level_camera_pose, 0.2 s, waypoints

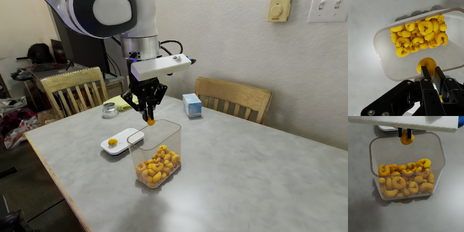R -90 247 481, -3 100 5, -81 0 -58, 13. Camera 451, -3 46 89, 100 6 0
R477562370497600505419500442013

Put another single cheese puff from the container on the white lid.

R471562381496600502420498440013
